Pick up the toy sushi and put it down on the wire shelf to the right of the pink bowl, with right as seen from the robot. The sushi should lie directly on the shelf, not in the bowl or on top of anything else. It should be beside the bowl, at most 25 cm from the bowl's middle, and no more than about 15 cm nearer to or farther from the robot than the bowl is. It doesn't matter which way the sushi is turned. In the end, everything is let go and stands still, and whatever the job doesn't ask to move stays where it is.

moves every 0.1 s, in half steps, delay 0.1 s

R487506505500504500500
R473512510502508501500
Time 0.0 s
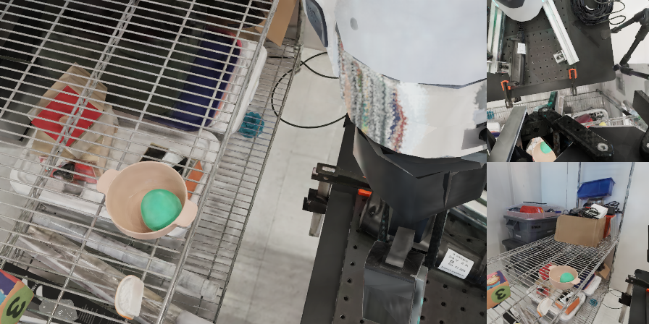C560 R531605287518598487459495409089e638532290

R444528521504518502500
R422540530506526501500
R393562541506538501500
R375578548509544500500
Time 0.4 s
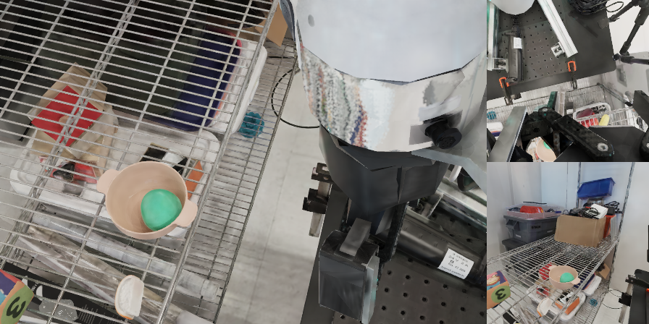C560 R524609290515598486452495412089e633531291

R362594551510548498500
R360602550510550498500
R361610549510550498500
R364612548512550499500
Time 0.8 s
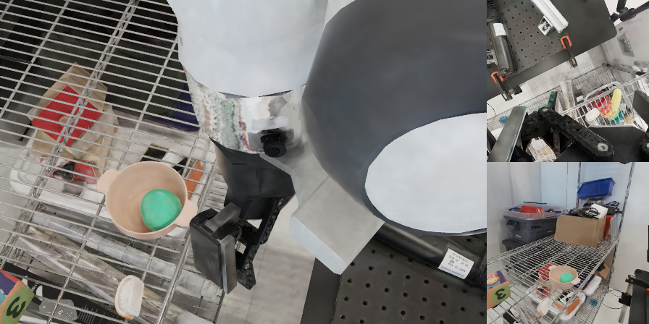C560 R506623298510599487432497426089e616527293

R369618546512550499500
R371622542510550498500
R377628538509552500500
R380634537509552500500
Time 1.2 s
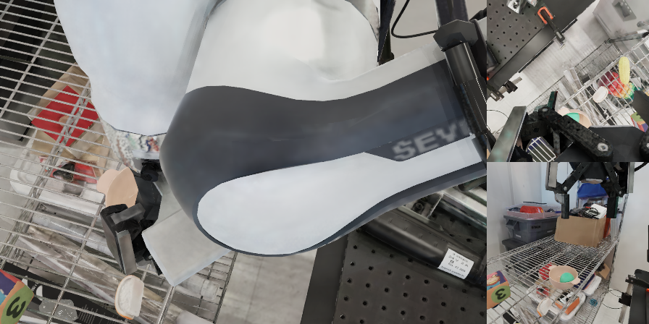C560 R488641305506599490416500446089e594527300

R387640536509552500500
R390644533508552502500
R400650531508552502500
R406656532508552502500
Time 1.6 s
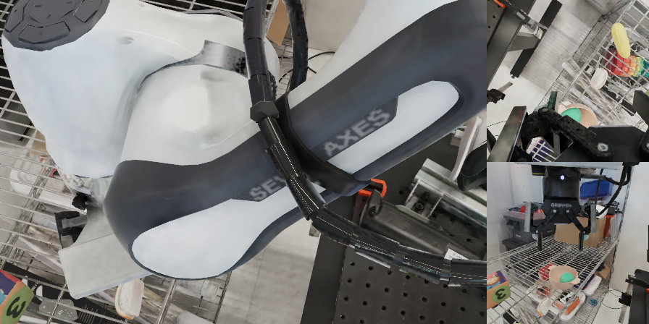C560 R474661310503600494405501469089e573533308

R423648524508548502500
R434638518508542502500
R453612511508534502500
R463592509508528502500
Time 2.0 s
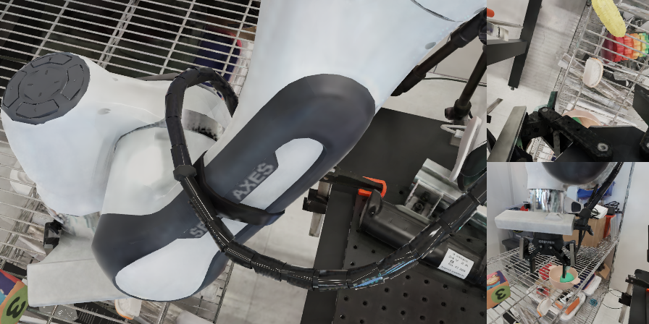C560 R464683314501600496400501492089e557544313

R474564508508522502500
R480546506508518502500
R486528507506512501500
R489518506506508501500
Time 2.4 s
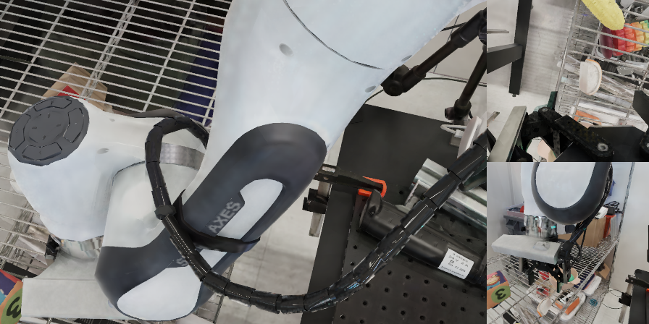C560 R462694314501600498400501503089e549551313

R490508507504506502500
R492502507504504502500
R495500506
R496500505
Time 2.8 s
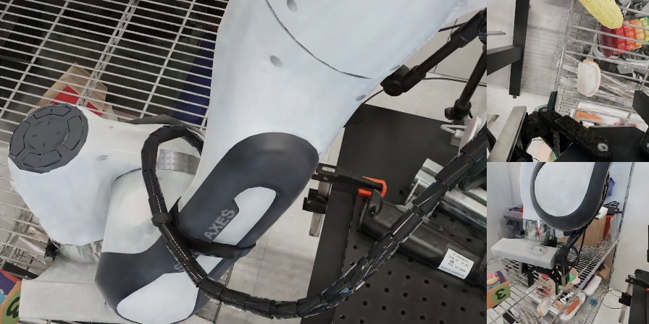C560 R461696314501600498400501505089e548552313

R496500505
R497500503
hold
hold
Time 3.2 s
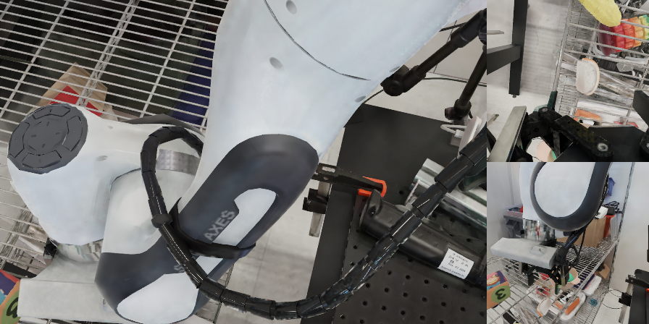C560 R460696315500600499400500506089e548552313

hold
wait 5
R502520496
R506540492500496500500
R506570492
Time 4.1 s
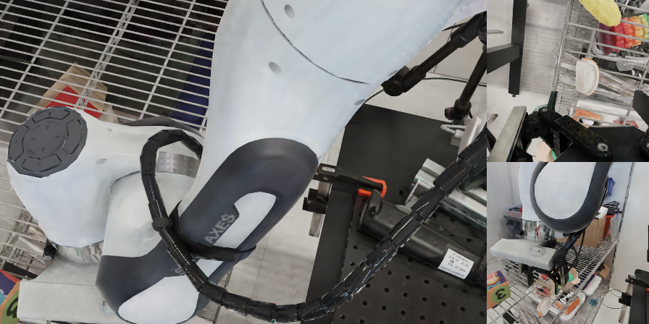C560 R460697315500600500400500506089e547553313

R506594492500494500500
R502590495
R498580499
R495552502
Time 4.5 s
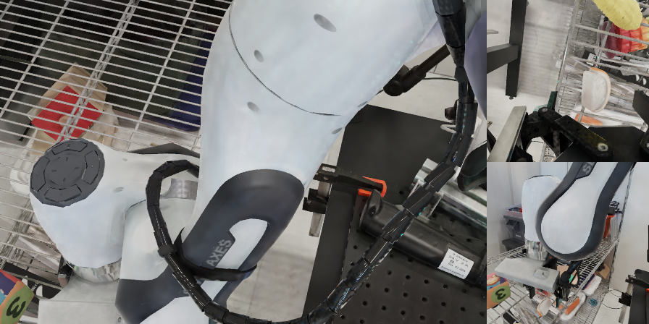C560 R462709313500600500400500503089e542558313

R493530501
R493510501500498500460
R494500499500498500460
R496498500500498500460
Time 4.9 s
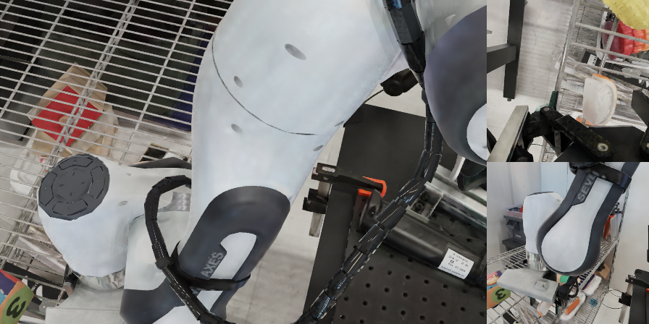C560 R461714314500600500400500503081e539563313

R500498500501498498460
R502498501501498498460
R502500501501498498460
R504500502501500498460
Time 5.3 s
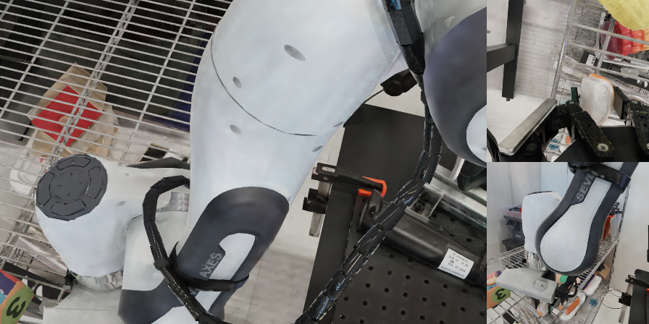C560 R461714314500600500400500503040e539563313

R504500502501500498467
R504500500501500498471
R504500500501500498471
R504500500499500497471
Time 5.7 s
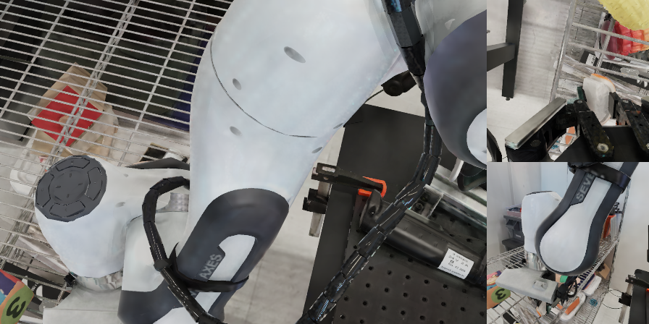C560 R461714314500600500400500503030e539563312

hold
hold
hold
hold
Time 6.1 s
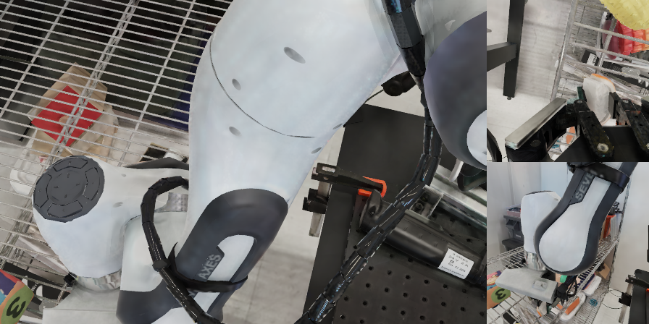C560 R461714314501600500400501503030e539563312

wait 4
R502486501
R502470501
R503440508
R500408513
R506378540498508504490
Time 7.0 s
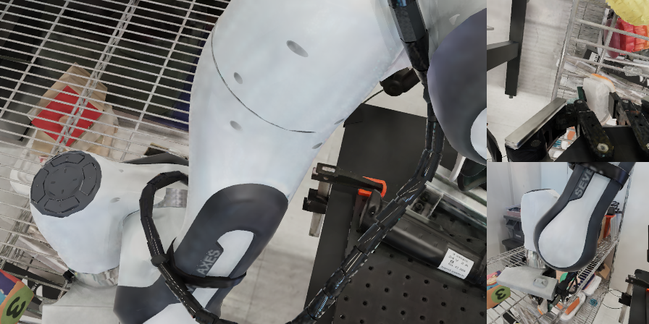C560 R461712315502600501400502503030e540561313

R515358564498516504490
R530372597498522504490
R540392619499526502490
R545426637499526502490
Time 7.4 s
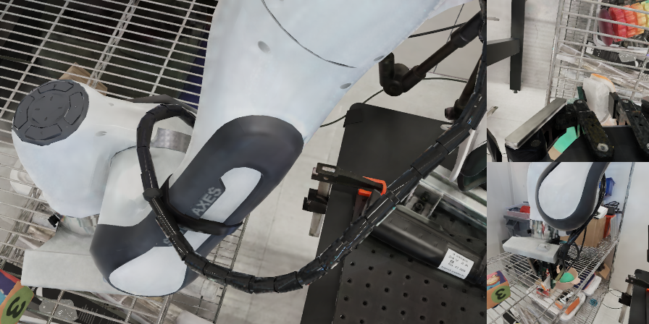C560 R461696326501600500401501510030e547553316

R544454645499526502490
R540474648499528502490
R536486646499528502490
R530498646499528502490
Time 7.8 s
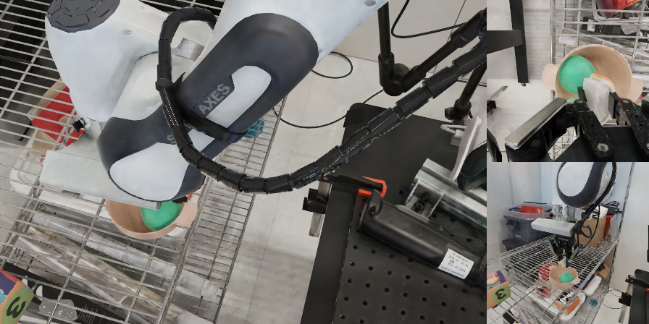C560 R467690350501600500403501525030e553549322

R521508646501526503490
R512536642500526504490
R506564635501526503490
R499588607499522502490
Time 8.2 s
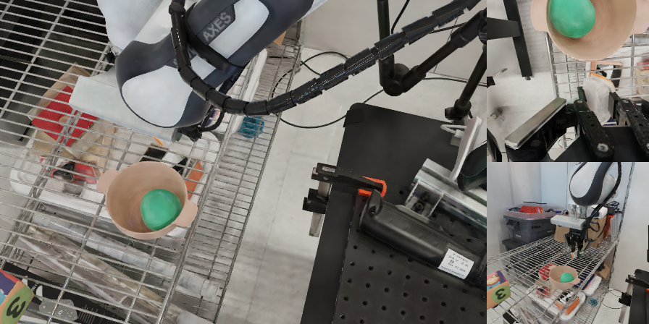C560 R474691372502600500408501538030e554551329

R490602584501518503490
R480598553502510505490
R475588535504506506490
R472566522504502506490
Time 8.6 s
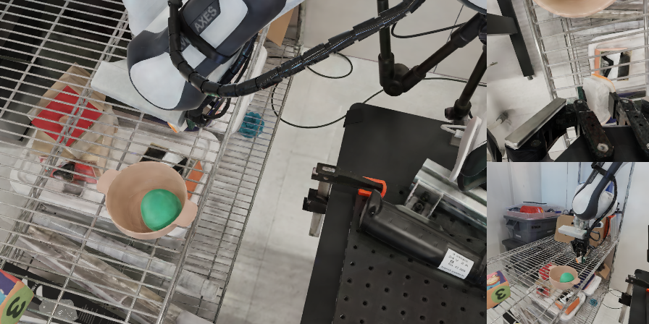C560 R477705384503600499411503546030e549561336

R475548517504500506490
R475528515504500506490
R478516514503500508490
R479508512503500508490
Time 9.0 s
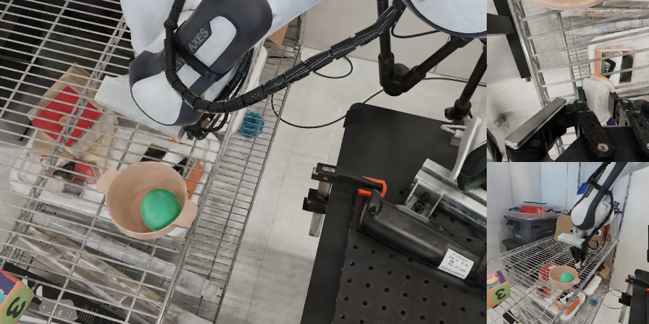C560 R476713384503600498411504546030e546567338

R482502511504500506490
R482500511504502506490
R484498510504502506490
R484500510504502506490
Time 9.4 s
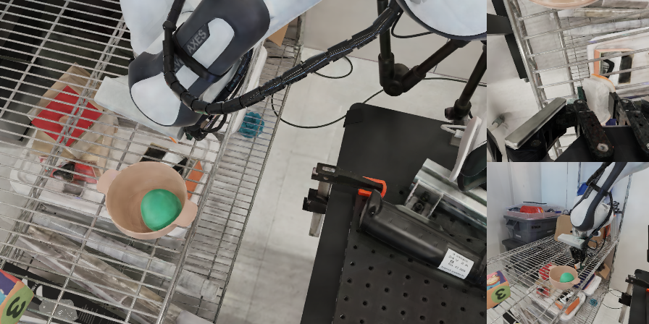C560 R476713385503600498411503546030e546568339

R485500509504502506490
R488500508
R493500506
R497500503
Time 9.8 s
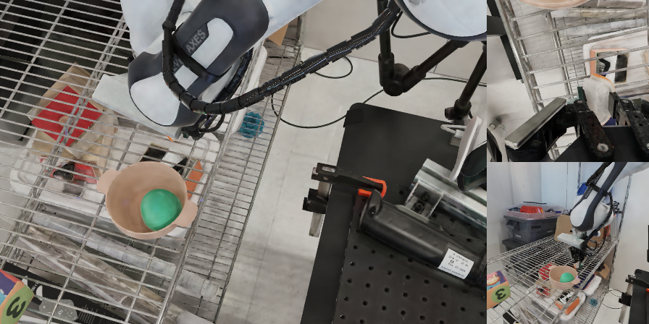C560 R474713386501600499412501547030e545568339

hold
hold
hold
hold
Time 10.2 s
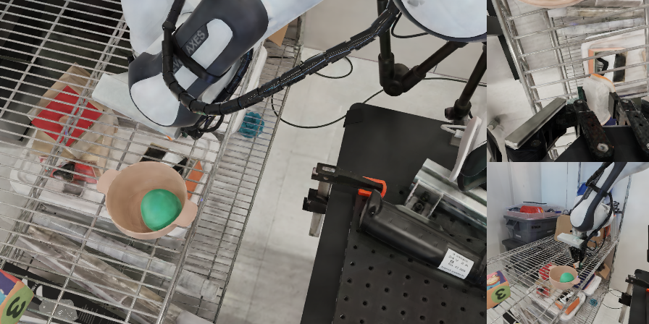C560 R474713386500600500412500547030e545568339

hold
hold
R502498501500500500540
R500498500500500500540
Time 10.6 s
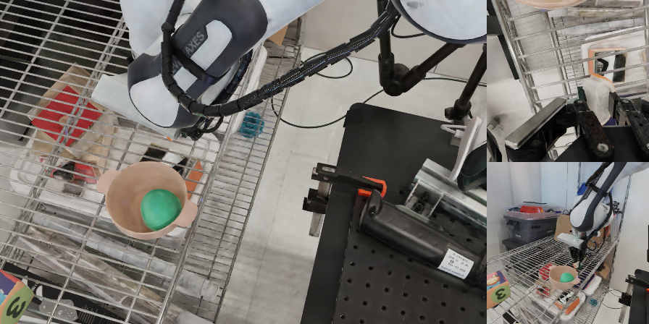C560 R474713386500600500412500547030e545568338

R500494500500500500540
R500490500500498500540
R500468500500498500540
R501444498498500499530
